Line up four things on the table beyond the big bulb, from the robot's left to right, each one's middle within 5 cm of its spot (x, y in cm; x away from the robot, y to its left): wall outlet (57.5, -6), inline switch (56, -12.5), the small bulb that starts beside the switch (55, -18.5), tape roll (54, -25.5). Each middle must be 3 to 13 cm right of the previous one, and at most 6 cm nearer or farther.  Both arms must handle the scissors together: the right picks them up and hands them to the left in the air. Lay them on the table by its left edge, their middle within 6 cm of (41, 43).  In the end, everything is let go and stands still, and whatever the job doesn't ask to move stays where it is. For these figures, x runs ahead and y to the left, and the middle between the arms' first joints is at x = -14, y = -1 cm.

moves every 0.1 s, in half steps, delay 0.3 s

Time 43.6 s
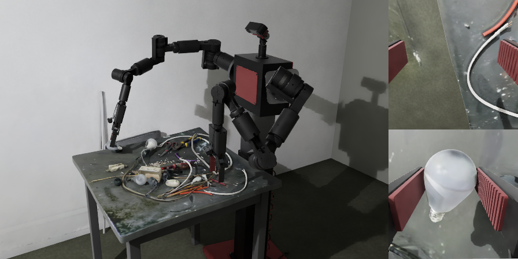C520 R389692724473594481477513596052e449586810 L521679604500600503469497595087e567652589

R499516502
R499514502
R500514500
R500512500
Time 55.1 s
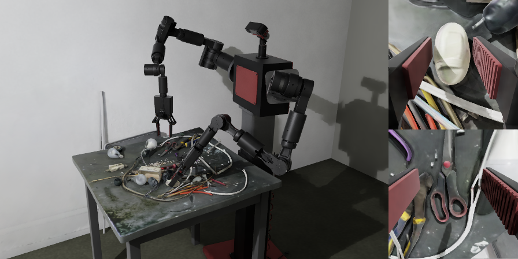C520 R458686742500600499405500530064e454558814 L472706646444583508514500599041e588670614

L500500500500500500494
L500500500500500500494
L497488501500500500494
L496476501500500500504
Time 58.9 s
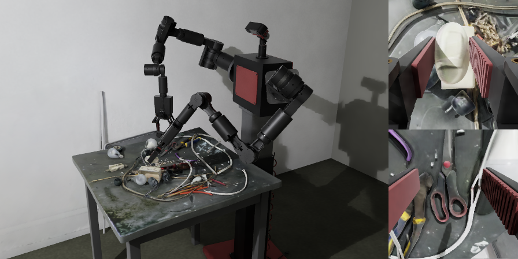C520 R458686742500600499405500530064e454558814 L442682661441580514519497598034e553661627

L403518587500510506500e452464553
L414520586501510504500e455462554
L423516585501510504500e458460553
L434520583499510504500e464460549
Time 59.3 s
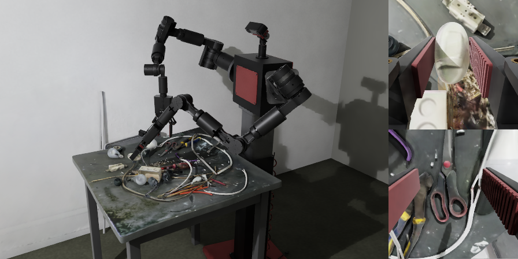C520 R458686742500600499405500530064e454558814 L420686678439577519525496597034e543654638

L447516579498510506500e469462546
L456514569498510506500e475466542
L466514560497510503500e478468537
L476510551497508501500e483472530
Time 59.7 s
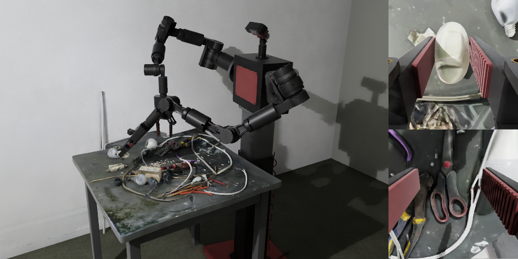C520 R458686742500600499405500530064e454558814 L406690695438575523532497595034e535646648

L485506537e488480521
L491504520499502502500e496490511
L497502508e499498504
hold
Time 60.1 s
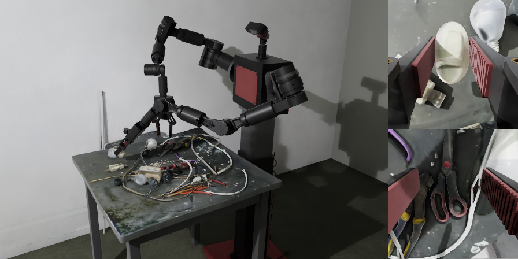C520 R458686742500600499405500530064e454558814 L401693705438575526538499593034e531641654

hold
hold
hold
L497508501
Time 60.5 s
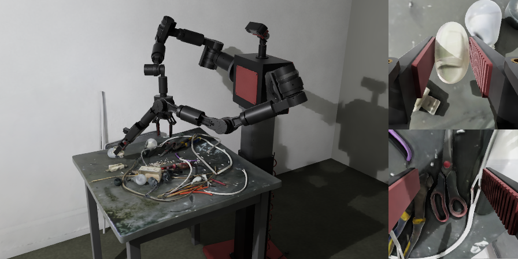C520 R458686742500600499405500530064e454558814 L400693706438574526538500592034e531640655

L495516502
L497518503
L497516503e495494485
L497512503e491492482
L497512501
L497512497
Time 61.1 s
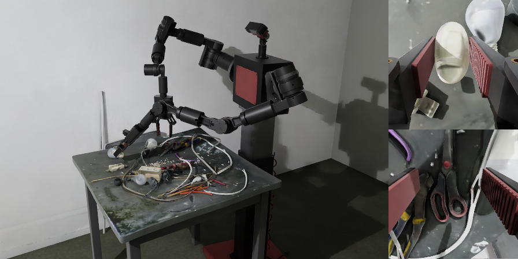C520 R458686742500600499405500530064e454558814 L400696709438574527538499592034e531640655

L497512501
L497510501
L497508501e494492487
L497506501e493490483
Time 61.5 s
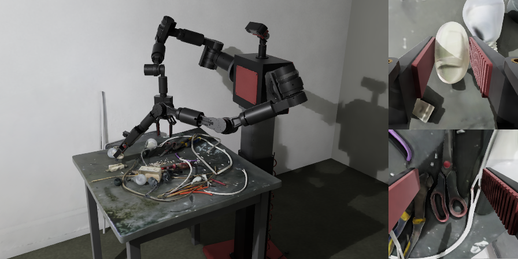C520 R458686742500600499405500530064e454558814 L399699708438574526538500592034e530638653

L498508499
L499506497
L500504500
L499504502
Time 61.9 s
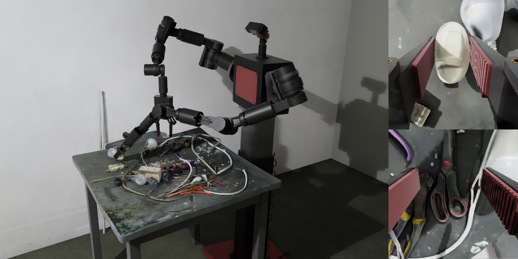C520 R458686742500600499405500530064e454558814 L399700709438574526539500592034e529637652

L499506502
L497504501e494490487
L497504501e493488485
L499504497
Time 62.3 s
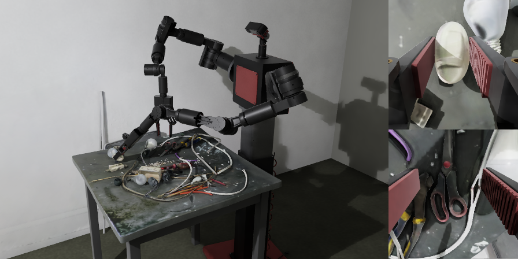C520 R458686742500600499405500530064e454558814 L398701708438574526538500592034e529637652

L499504497
L498504499
L497504501
L499506502
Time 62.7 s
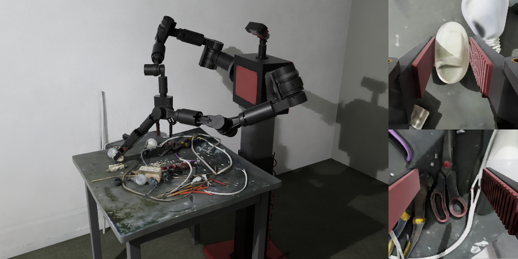C520 R458686742500600499405500530064e454558814 L398702709438574526539500592034e528636651

L499504502e495492490
Le494490487
hold
hold
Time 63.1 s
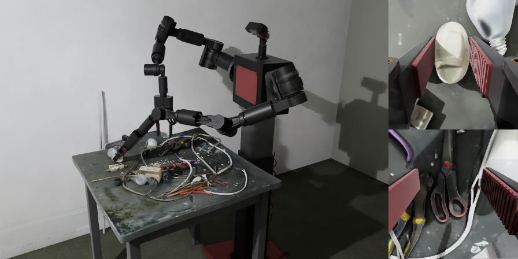C520 R458686742500600499405500530064e454558814 L398703709438574526538499592034e528635651

hold
hold
L500500500500500500516
L500500500500500500516
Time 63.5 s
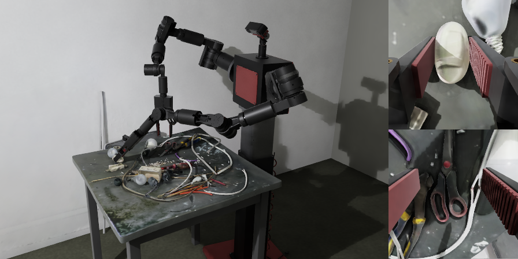C520 R458686742500600499405500530064e454558814 L398704709438574526539500592034e527634650

L500500500500500500513
hold
hold
hold
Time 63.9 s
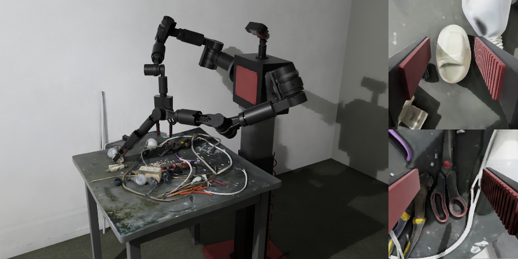C520 R458686742500600499405500530064e454558814 L398704709438574526539500592048e527634650

hold
L503488499
L505476498
L505472498
L506472496
L506474496
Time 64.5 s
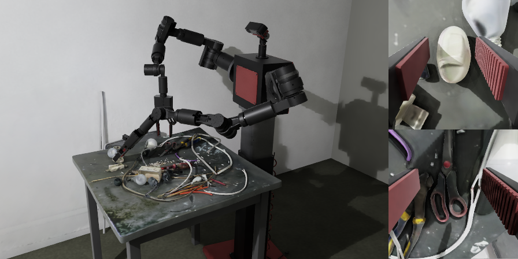C520 R458686742500600499405500530064e454558814 L398702709438574526539499592048e527634649

L506474496e494490475
L505476498e492488476
L501488496
L501496498
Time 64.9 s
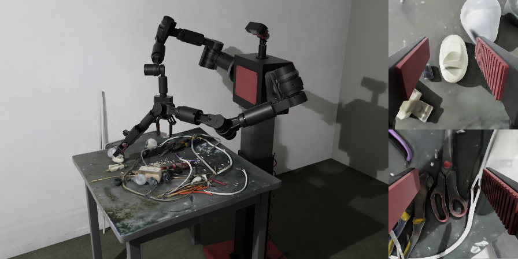C520 R458686742500600499405500530064e454558814 L400696709438574526539499592048e527634646

hold
hold
hold
hold
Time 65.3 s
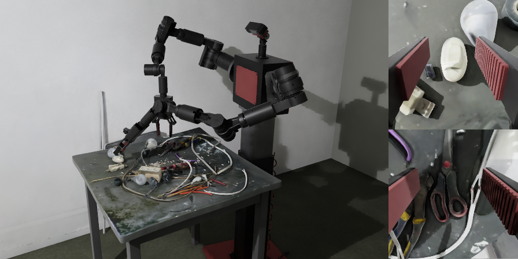C520 R458686742500600499405500530064e454558814 L400694708438574526539500592048e526633643

L503494503e499498497
L515478512504498495500e496492492
L533458520510494491500e493486485
L554440528511494487500e489480477
L576432531509494482500e486472474
L596430528507494479500e483466471
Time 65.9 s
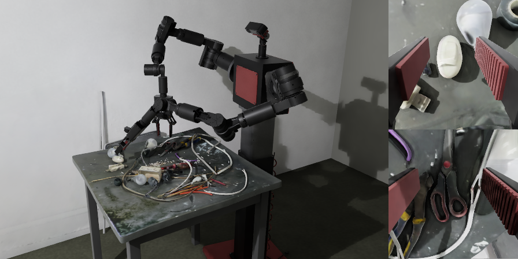C520 R458686742500600499405500530064e454558814 L403691710440575527537496593048e525632642

L619434519502494477500e485464465
L637442504496494475500e486462463
L648452489491496478500e488462462
L646464465486496480500e491464461
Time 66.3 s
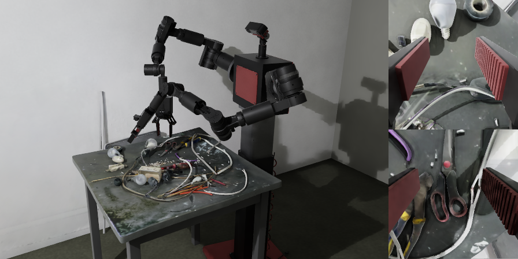C520 R458686742500600499405500530064e454558814 L425676716452583529528484595048e522626635

L641474450481498483500e493466466
L621482439479498486500e494468470
L598486439480496491500e496474475
L572490447483498494500e498480482
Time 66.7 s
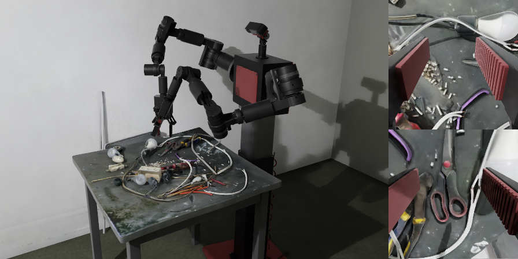C520 R458686742500600499405500530064e454558814 L452669711464591521522487597048e520619629

L541494468488500498500e498488489
L515498488e499494496
hold
hold
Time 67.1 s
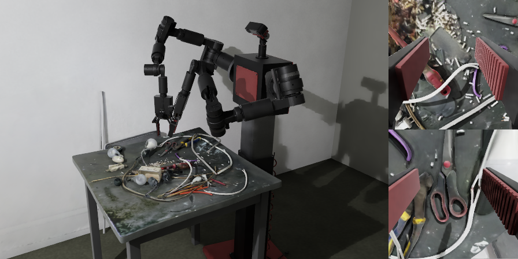C520 R458686742500600499405500530064e454558814 L472667699470595506518499598048e519614625

hold
hold
R502512501500504500494 L500500500500500500537
R503524499500508500494 L500500500500500500537
R502528501500506500488 L500500500500500500527
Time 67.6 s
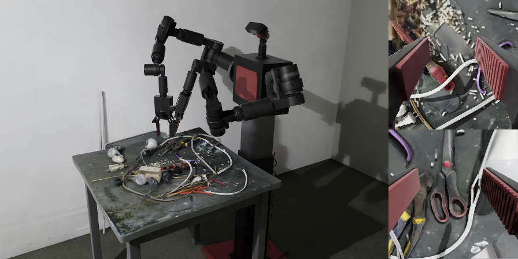C520 R458686742500600499405500530064e454558813 L472667699470595506518500598048e519613624

R502528501500506500488 L500500500500500500509
R502530501502508501488
R504528499502506501490
R504526499500506500494
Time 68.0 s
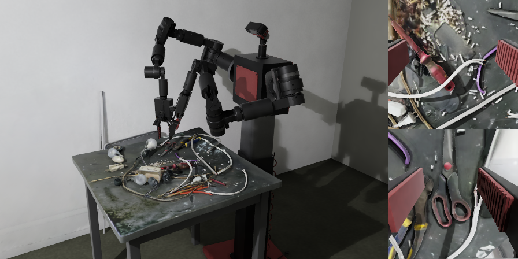C520 R459691742500600499407501536050e453560812 L472667699470595506518500598085e519613624

R502524501500506500500
R500520500
R500518500500502500500
R500516500
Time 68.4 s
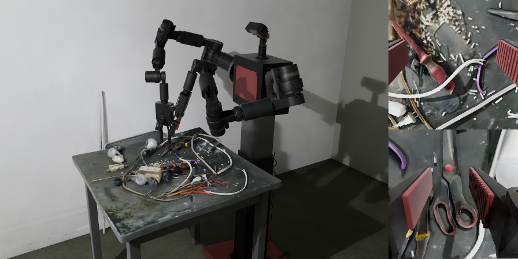C520 R459696742500600500408500540040e453562810 L472667699470595506518500598085e519613624

R499516502
R500514500
R500514500
R500512500
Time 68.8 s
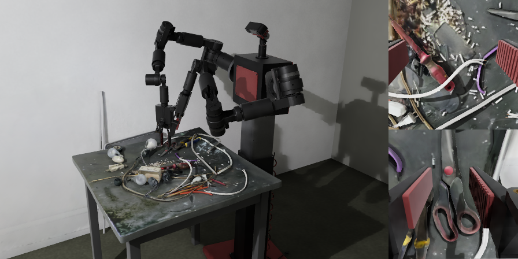C520 R459700742500600500409500541040e453564809 L472667699470595506518500598085e519613624

R499512502500502500500
R499510502
R500508500
R500508500
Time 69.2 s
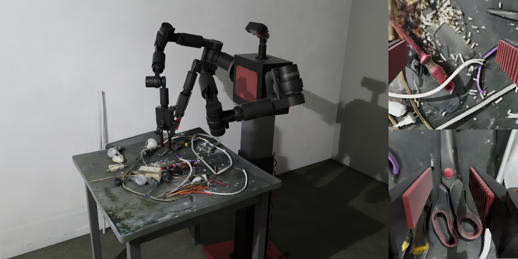C520 R459702742500600500409500542040e453566808 L472667699470595506518500598085e519613624

R500508500
R500506500
R498506499
R500506500
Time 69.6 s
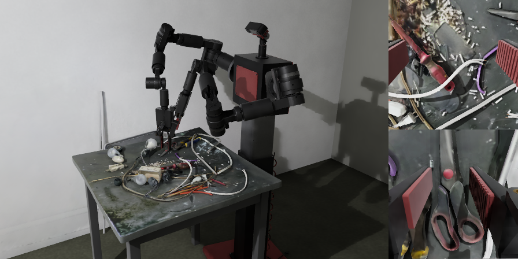C520 R460704742500600500409500542040e453567808 L472667699470595506518500598085e519613624

R500506500
R500506500
R499506502
R499504502
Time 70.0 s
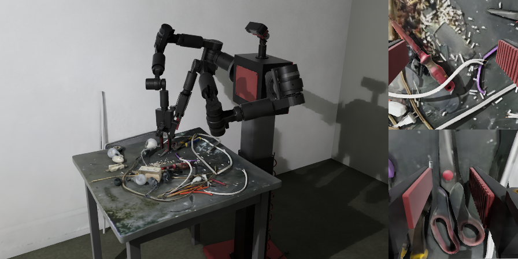C520 R459705742500600500409500542040e452567808 L472667699470595506518500598085e519613624

R500504500
R498506499
R500506500500502500500
R500504500
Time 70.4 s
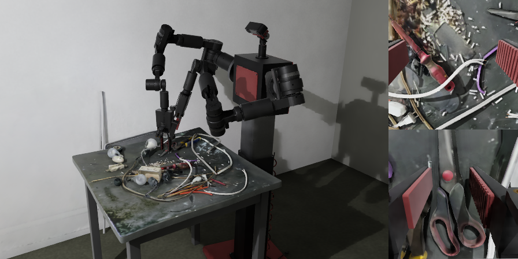C520 R460706742500600500409500542040e452568807 L472667699470595506518500598085e519613624

R500504500
hold
hold
hold
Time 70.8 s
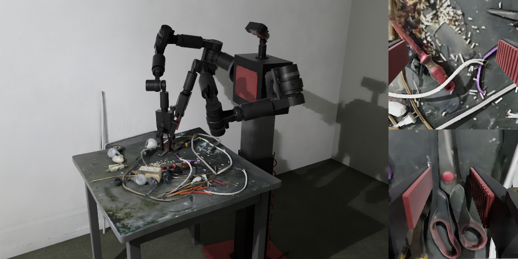C520 R460707742500600500410500543040e452569807 L472667699470595506518500598085e519613624

hold
R500500500500500500492
R500500500500500500492
R500500500500500500484
R500500500500500500484
R500500500500500500484
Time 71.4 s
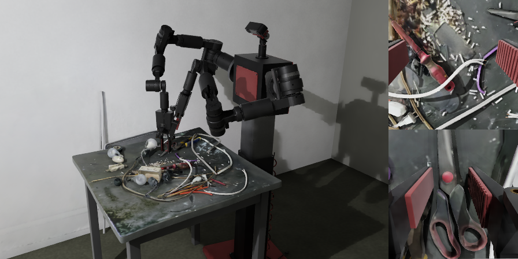C520 R459707742500600500410500543034e452569807 L472667699470595506518500598085e519613624

R500500500500500500484
R500500500500500500492
R500500500500500500492
R500488500500500500492
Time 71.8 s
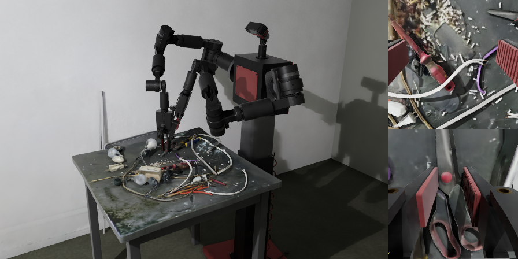C520 R459707742500600500410500543027e452569807 L472667699470595506518500598085e519613624

R500476500
R500472500
R500470500
R500470500
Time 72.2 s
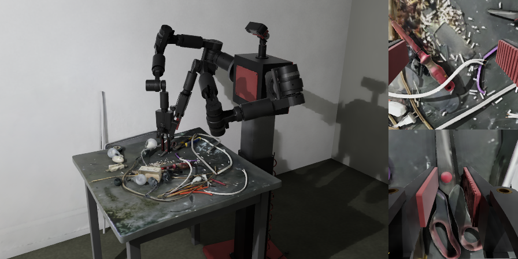C520 R459706742500600500410500543027e452568807 L472667699470595506518500598085e519613624

R498470499
R499470497
R501470498
R500472500
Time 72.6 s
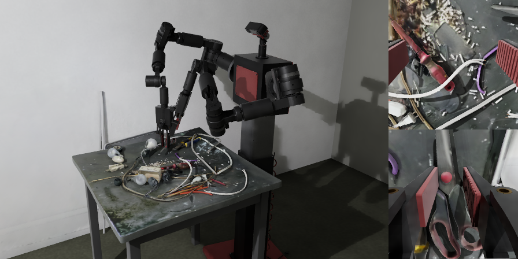C520 R459699743500600500410500543027e453564809 L472667699470595506518500598085e519613624

R500472500
R500474500
R503484499
R501494498
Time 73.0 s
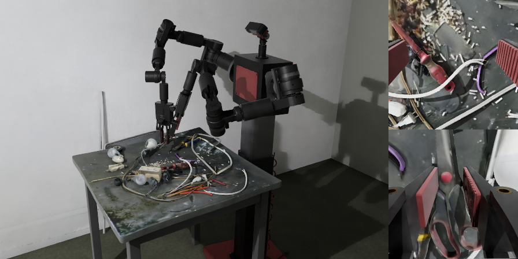C520 R459694742500600500410500543027e453561810 L472667699470595506518500598085e519613624

R500500500
hold
hold
R499498497500502500490e501502498
